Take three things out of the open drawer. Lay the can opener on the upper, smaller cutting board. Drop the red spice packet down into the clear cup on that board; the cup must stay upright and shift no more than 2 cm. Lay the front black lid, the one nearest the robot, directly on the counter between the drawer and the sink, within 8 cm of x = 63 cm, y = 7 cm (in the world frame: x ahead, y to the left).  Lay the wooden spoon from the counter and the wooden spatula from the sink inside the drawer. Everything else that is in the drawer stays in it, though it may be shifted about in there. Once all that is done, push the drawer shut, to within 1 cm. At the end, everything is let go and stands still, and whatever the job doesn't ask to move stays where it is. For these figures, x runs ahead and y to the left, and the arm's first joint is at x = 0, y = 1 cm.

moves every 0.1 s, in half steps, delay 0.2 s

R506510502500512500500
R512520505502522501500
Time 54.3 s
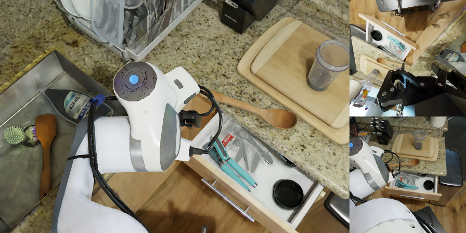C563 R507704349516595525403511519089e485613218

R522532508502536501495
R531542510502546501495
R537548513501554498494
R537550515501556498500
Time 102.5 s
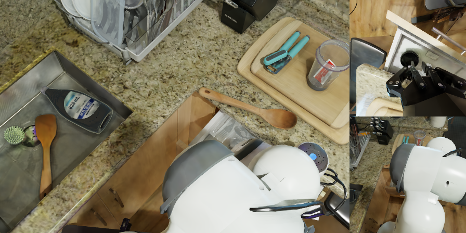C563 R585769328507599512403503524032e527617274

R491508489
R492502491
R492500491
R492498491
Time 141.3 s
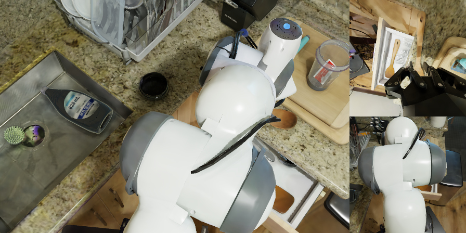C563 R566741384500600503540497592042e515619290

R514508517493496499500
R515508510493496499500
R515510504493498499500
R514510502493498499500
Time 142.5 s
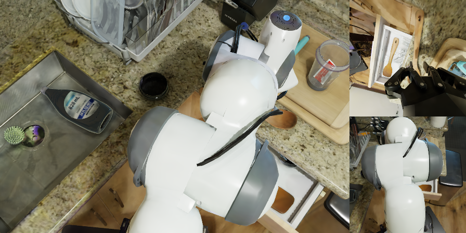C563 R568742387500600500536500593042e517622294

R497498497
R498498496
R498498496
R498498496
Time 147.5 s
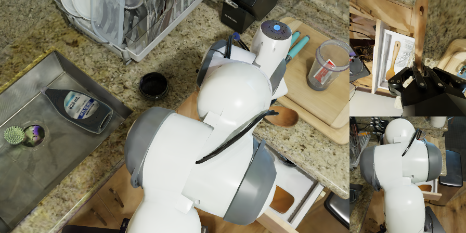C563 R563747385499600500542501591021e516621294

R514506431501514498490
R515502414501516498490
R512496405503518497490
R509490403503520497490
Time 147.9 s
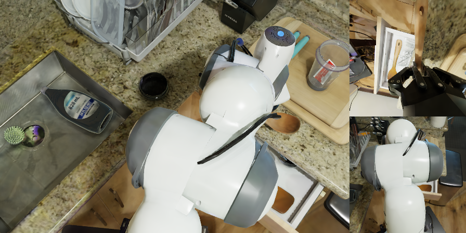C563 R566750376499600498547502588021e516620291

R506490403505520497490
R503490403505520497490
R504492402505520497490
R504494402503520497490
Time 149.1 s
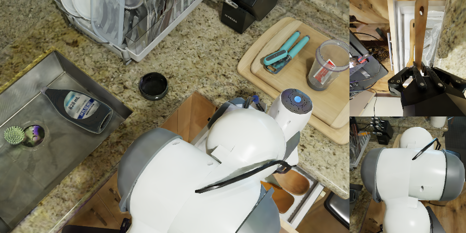C563 R570759342499600499566502575021e515614280

R500590497
R500590500
R500582503
R500566506
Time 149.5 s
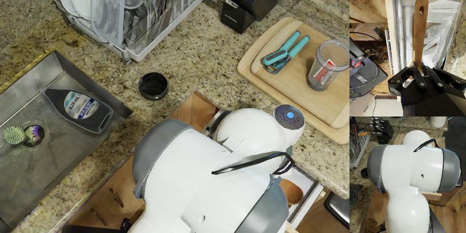C563 R570772340499600499567502575021e519618286

R502552510
R504542514
R504534514
R504528514
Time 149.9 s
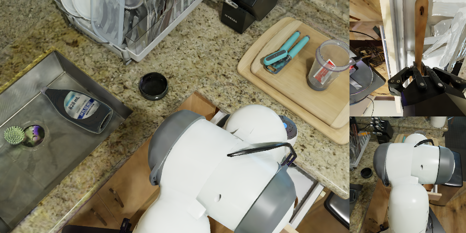C563 R569781339499600498567502575021e524623291

R502526513
R504520511
R504518511
R502518513
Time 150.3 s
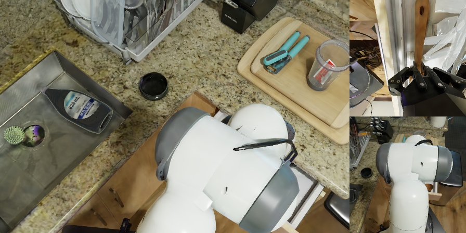C563 R569785339499600498567502575021e526626294

R502518513
R502514513
R502510513
R502506513
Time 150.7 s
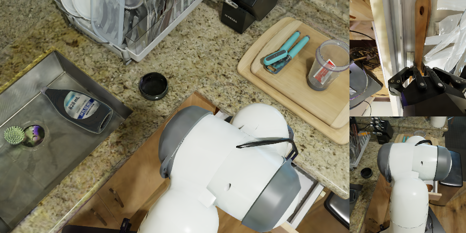C563 R569787339499600498567502575021e527627295

R502502513504498498514
R501502511504500498514
R501502511504500498514
R499502507503500500506
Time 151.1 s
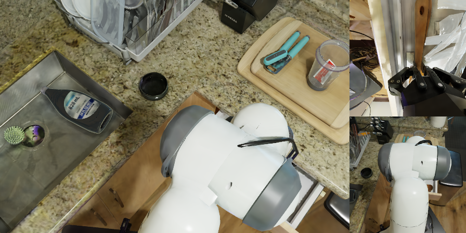C563 R569788339500600498566501575028e527628295

R499502504
hold
hold
hold
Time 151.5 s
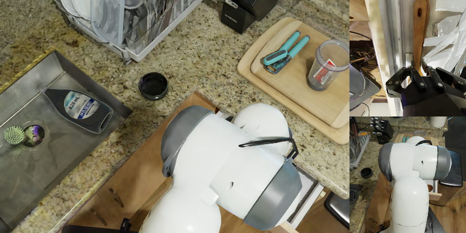C563 R569788340500600500567500575035e527628295

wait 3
R500490500
R500480500
R500452500
R498422499
R494390495
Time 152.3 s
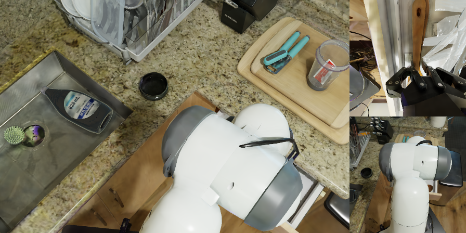C563 R570787341500600500566499575035e526626294

R489368488
R479378472497492500500
R468396457496484499500
R457430443494468498500
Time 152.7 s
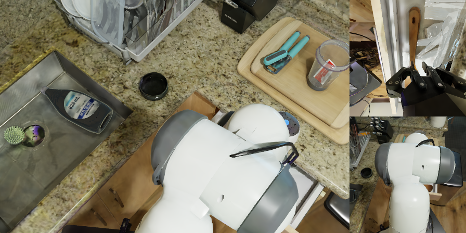C563 R571774344500600502566499575035e522621289

R450454435494456498500
R447472432494448498500
R447480432495446496500
R448482438497444495500
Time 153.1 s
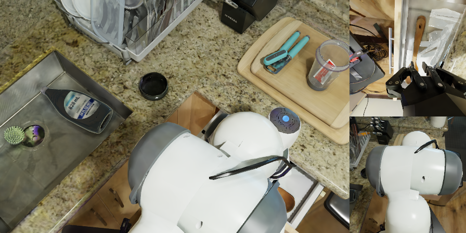C563 R565767338500600501548499587035e516615280

R451480440498442493500
R451480443498442493500
R452478442500442494500
R454478443500442494500
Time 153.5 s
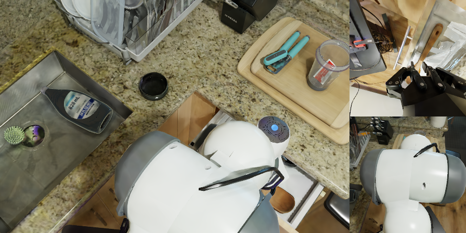C563 R560766332501600500525499597035e512612276

R454480443501442493500
R454480443501442493500
R453480444501442493500
R453484444501442493500
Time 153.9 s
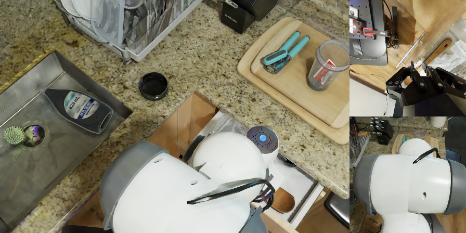C563 R554766326503600501497499600035e509610272

R454486446501442493500
R456496447501442493500
R456504450501442493500
R459522452500446494500
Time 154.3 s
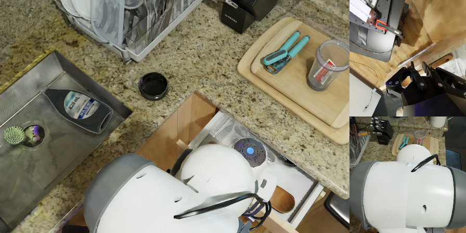C563 R548766320504600502468499595035e506608268

R461538454501452496500
R471558463500454497500
R479576469500456500500
R485590477499458502500
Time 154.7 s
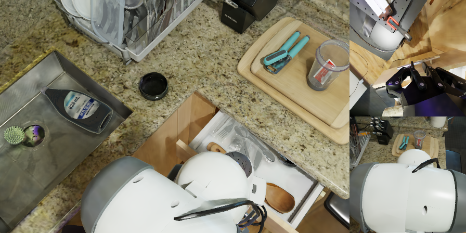C563 R543770314506600504444500583035e507609270

R486598488499458502500
R499584502497466500500
R512568513498474499500
R525542526498484499500
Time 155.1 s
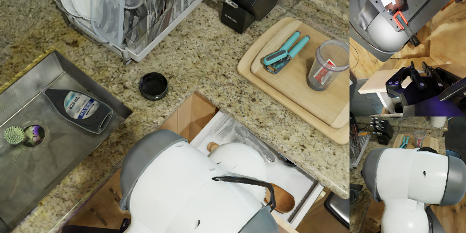C563 R541782312504600506429499570035e516616282

R531522531500490497500
R533508536500494497500
R530502536
R529500537503496497500
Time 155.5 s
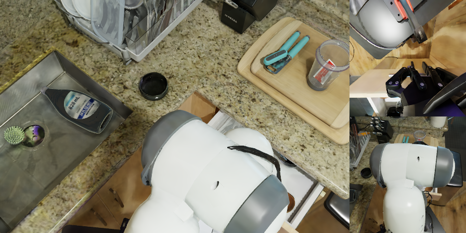C563 R545786317506600506425500566035e521621289

R532500537503498497500
R547498553508500494500
R560498569511500491500
R569498579513500488500
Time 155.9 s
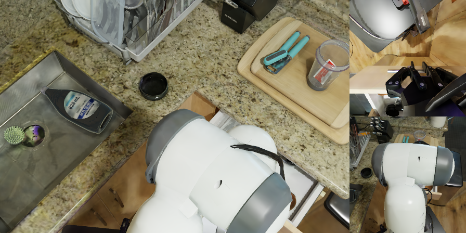C563 R548787320506600507425500566035e522622291

R574498586516500487500
R576498587516502487500
R576496587517502486500
R576496587517502486500
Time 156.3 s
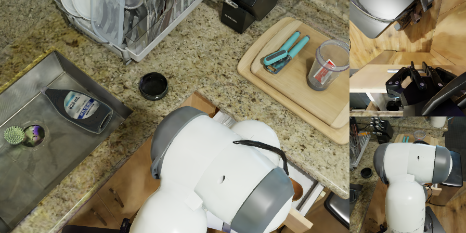C563 R556787329511599513424500565035e524625294

R576496587516502484500
R576496587516502484500
R576496587516502484500
R558494567513502488500
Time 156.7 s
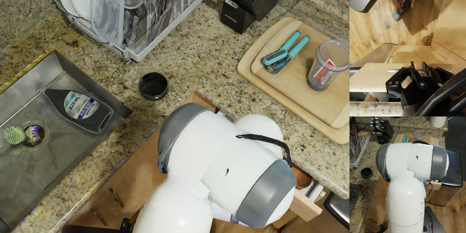C563 R565787340516597520424499565035e526629297

R555494562512502489500
R547494556509502489500
R546494552509502489500
R536494541508504491500
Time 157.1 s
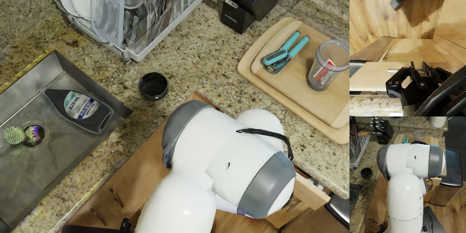C563 R572787348520595525424499565035e527633301

R533494538506502492500
R530494536505502494500
R528492532504502495500
R528492532
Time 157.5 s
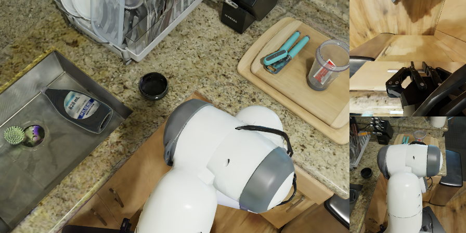C563 R576787352523594527424500565035e528635303

R522492527
R522492527
R521492525
R522492527
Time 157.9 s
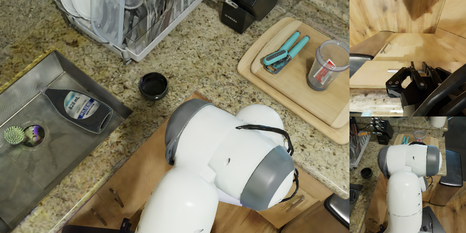C563 R578787355524593528424500565035e528636304

R519492524
R516492519
R511492515
R508492512
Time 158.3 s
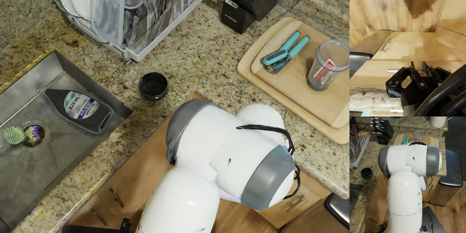C563 R580787356524593528424500565035e529637304

R508492509
R508492509
R508492509
R506492508
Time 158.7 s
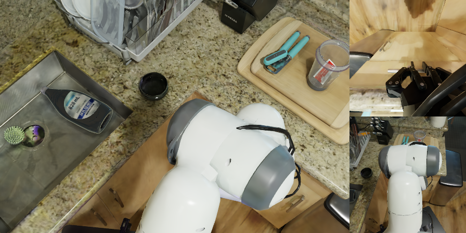C563 R580787357524593528424500565035e529637304

R503492505
R502492504
R499494502
R498494499
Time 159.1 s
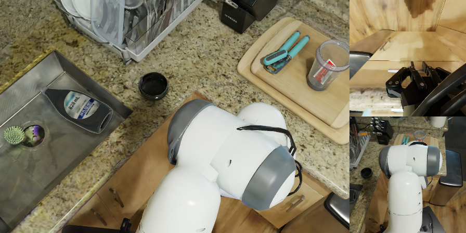C563 R581787358524593528424500565035e529637304

R497496497
R497496497
R497496497
R497496497
R497496497
R497496497
R497496497
R497496497
R498496499
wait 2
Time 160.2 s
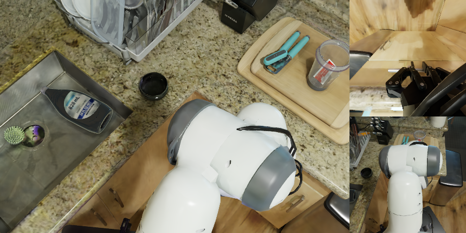C563 R581786358524593528424500565035e529636304

hold
hold
R492498491499500502505
R484494481497500503505
R472482466495500503515
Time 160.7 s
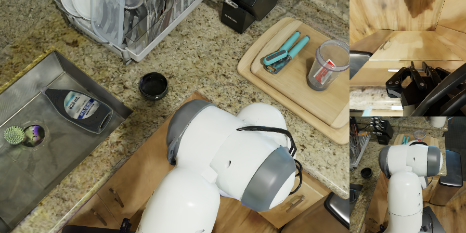C563 R581786358524593528424500565035e529635303

R459470450492500506511
R451442440488500508525
R446418434484500513517
R451396437483502514530
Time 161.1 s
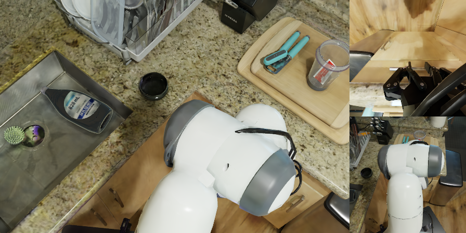C563 R578782355523593527424500565053e527630298

R455382441483502514520
R466400448487500510517
R470428451486496507508
R473468461490496505505
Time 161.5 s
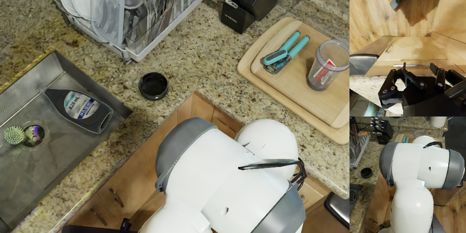C563 R574765350518596522426499567083e524619283

R472498474492496506500
R476512485495498506500
R481518489495498506500
R485516493495498506500
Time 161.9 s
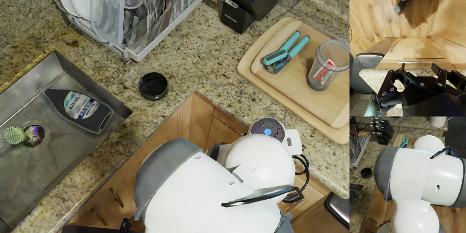C563 R572759346518596520425501566088e519613274

R487516494496498505500
R488512498
R493510499
R496508502
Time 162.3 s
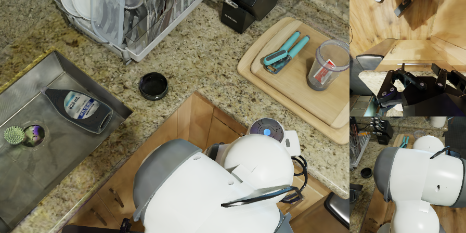C563 R571760345517597518425501566088e519613274

R500506503
R502506501
R503504503
R505502504
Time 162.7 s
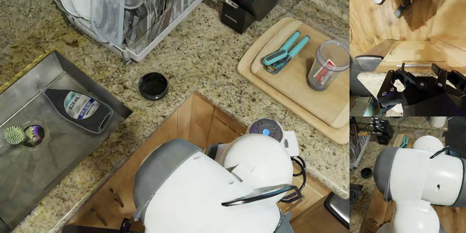C563 R570761345516597518424501566088e519613274

R505500504
R506498505
R505498504
R503498503
hold
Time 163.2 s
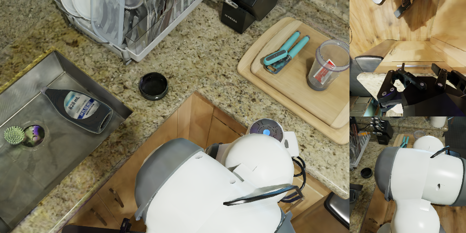C563 R570761345516597518425500566088e519614274

hold
hold
hold
hold
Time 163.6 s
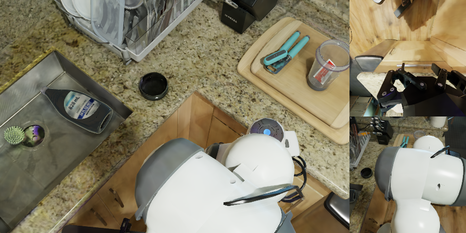C563 R570761345516597518425500566088e519614274

hold
hold
hold
hold
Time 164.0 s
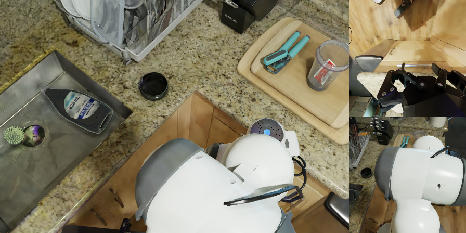C563 R570761345516597518425500566088e519614274

hold
hold
hold
hold
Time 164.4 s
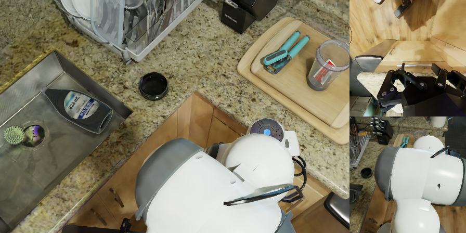C563 R570761345516597518425500566088e519614274

done
